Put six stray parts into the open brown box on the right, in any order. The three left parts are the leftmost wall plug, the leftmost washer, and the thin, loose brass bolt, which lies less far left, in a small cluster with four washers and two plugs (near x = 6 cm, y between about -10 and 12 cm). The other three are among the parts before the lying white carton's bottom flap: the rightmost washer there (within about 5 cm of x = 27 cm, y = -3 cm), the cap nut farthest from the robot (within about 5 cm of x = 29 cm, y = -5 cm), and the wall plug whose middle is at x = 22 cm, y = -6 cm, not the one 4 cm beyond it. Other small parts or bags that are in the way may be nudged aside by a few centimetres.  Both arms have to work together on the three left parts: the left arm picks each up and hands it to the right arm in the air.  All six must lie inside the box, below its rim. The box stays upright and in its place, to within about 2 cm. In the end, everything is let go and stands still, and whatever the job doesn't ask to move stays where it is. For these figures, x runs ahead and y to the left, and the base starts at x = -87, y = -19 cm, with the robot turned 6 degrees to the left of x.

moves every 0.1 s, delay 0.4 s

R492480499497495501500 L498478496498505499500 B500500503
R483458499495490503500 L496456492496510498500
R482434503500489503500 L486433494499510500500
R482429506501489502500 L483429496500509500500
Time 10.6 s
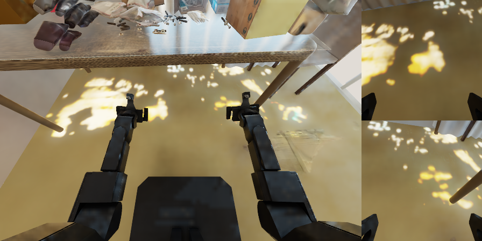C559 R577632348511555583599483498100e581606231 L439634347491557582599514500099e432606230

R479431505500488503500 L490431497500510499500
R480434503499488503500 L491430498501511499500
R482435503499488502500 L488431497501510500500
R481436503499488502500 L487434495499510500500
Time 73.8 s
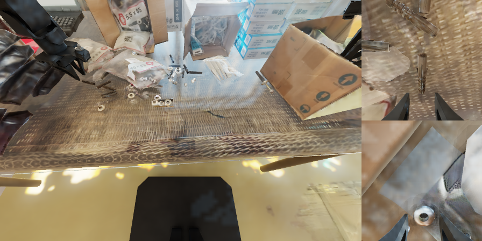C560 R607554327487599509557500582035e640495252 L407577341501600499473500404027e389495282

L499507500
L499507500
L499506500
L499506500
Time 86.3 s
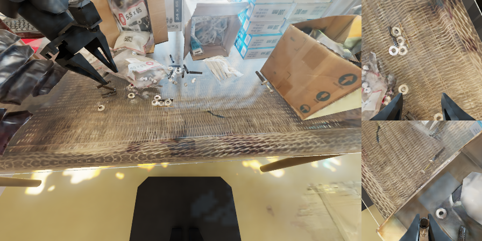C560 R595527323465593515548504587009e641496247 L456551311543590488465504407041e383489272

R531511509497504493493 L471514498504501516500e495505496
R524509508498504494493 L479511497502501511500e494508496
R516515505499503496493 L483518496501501507500
R512524504499502496493 L480525498502501510500
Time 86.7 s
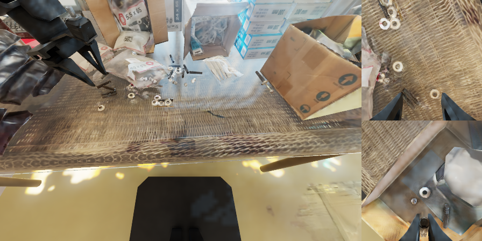C560 R607528327475596513554503584009e638488248 L447553312528596493463504407041e383487270

R510527502498501497493 L481525496501501509500
R507525501 L490524495500501505500
R504519500e504513501 L497523496
R503516499e505513500 L500521495
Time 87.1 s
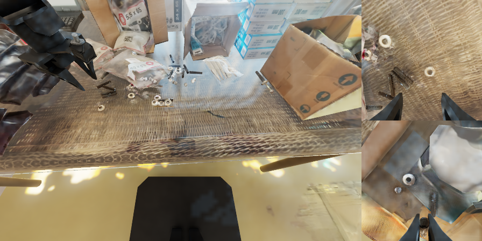C560 R616533329484598512557500582009e637487250 L437559313507600499461502408041e382489269

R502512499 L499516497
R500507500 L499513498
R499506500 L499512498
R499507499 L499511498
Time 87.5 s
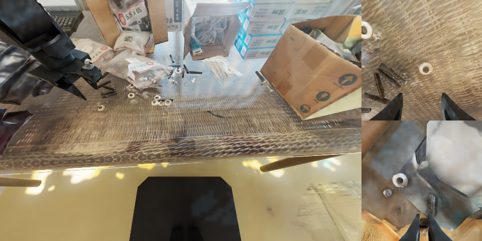C560 R618542330487599509557500582009e638490252 L433568312500600501460501408041e381493270

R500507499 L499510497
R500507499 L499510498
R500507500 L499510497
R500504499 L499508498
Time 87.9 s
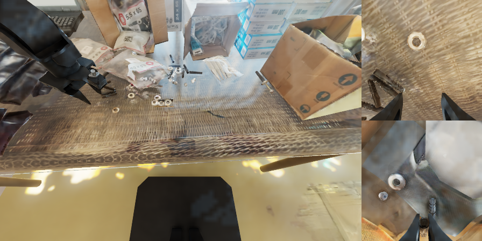C560 R618545330486599510557500582009e638492252 L433572312501600501460501408041e380496271

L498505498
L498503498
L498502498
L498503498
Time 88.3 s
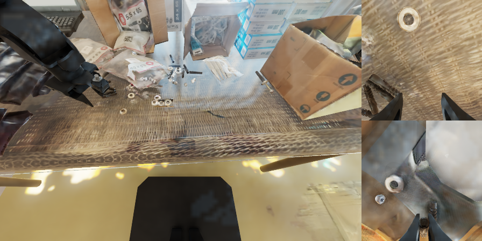C560 R618548330486599510557500582009e638492253 L433575312501600500460501408041e380497271

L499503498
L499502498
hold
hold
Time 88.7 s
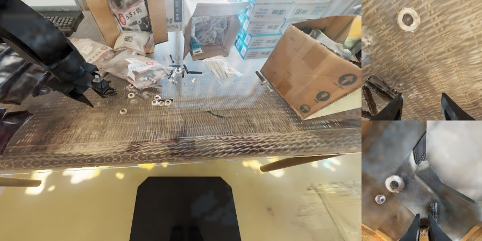C560 R618548330486599510557500582009e639493252 L433575312501600500460501408041e380498271

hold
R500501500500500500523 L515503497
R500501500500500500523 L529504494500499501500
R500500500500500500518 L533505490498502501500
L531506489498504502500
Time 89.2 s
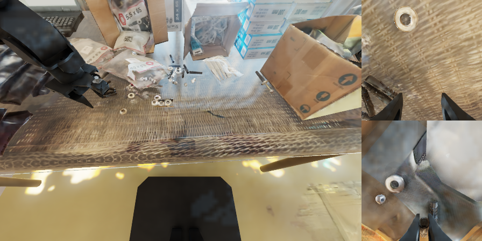C560 R618548330486599510557500582009e639493252 L433575312501600500460500408041e380498271

L527505492
L524506491498502501500
L520505492498502501500e510507515
L513504494e506507510
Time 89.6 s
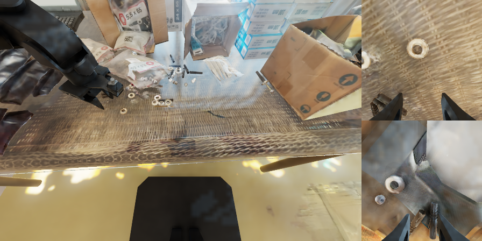C560 R618548330486599510557500582030e639493252 L442576311501600502463502407041e383497276

L509507497
L505507500
L503509500
L503508500
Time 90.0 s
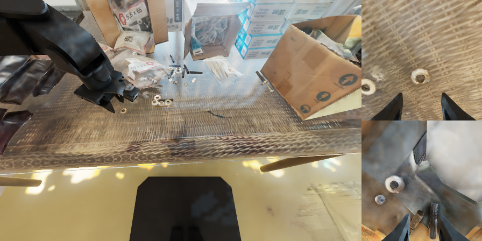C560 R618548330486599510557500582030e639493252 L449578308499600500463500407041e387498281

L503508501
L503508502
L503507501
L503504502
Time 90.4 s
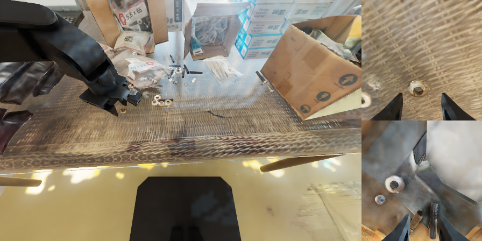C560 R618548330486599510557500582030e639493252 L450580307499600499462499407041e388500282

L502503502
L502503502
L502503501
L502503501
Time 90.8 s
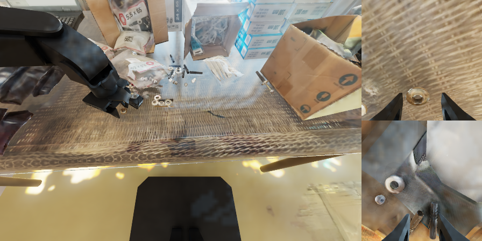C560 R618548330486599510557500582030e639493252 L451583307499600500462499408041e388502283

L502503501
L501503501
L501503501
L501503501
L501503501499500500460
L501503501499500500460
L500502501499500501473
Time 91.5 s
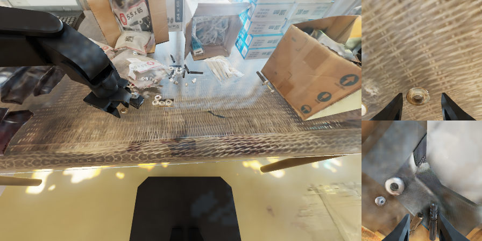C560 R618548330486599510557500582030e639493252 L451583307500600500461500408041e388502283

L499502501500500501478
L499502501500500500478
L499502500499500500478
L499502500
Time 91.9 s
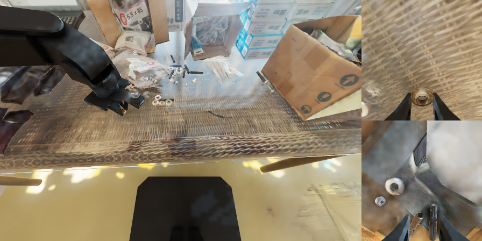C560 R618548330486599510557500582030e639493252 L452583308500600500461500408023e388502283

L499502501
L499502501
L499502500
L499502501
L499502500
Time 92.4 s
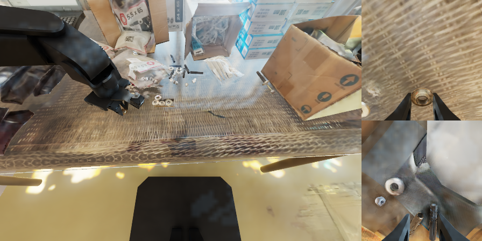C560 R618548330486599510557500582030e639493252 L452583308500600500460500408023e388502284

L499502500
L499502500
R499485500500500501516 L501479500500500500490
R499470500500500501516 L503456500501501499490
R495462502502500502509 L513449507507506493490
R489463502503499503500 L522459504509510487490
R480470499504498504500 L525474500509512486490
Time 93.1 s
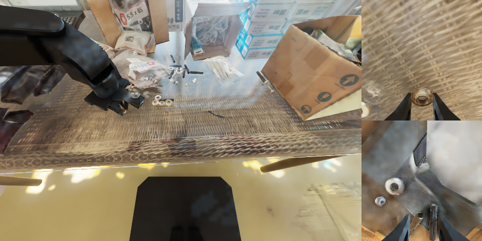C560 R618548329486599509557501582034e639492252 L452582307500600498461498408023e388501283

R474474496504497506500 L524479499509512486490
R465483492504494508500 L525482497508512486490
R463491491505494509500 L525482497508512486490
R476497492503496506500 L515487497505507491490
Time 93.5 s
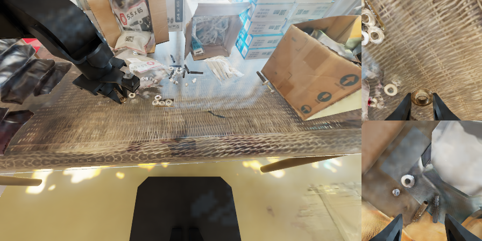C560 R616535329482598510557502582046e638490251 L458567309511599504453509412023e387495280

R478499491502497506500 L514488498505507492490e495513498
R471497491504497509500 L519485498507510488490
R477498491503496506500 L515487498505507491490
R477499490502495505500 L514487497505507492490
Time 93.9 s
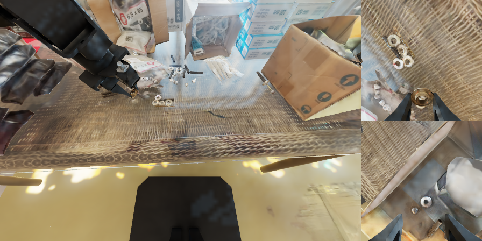C560 R604529328472595514553503585046e639489249 L467562309529595511444526422023e385498279

R470498492503496509500 L520484498507510488490
R476499491502496506500 L515488498505508492490
R476501490502496506500 L515488496505508492490
R470499491504497509500 L522484497507511488490
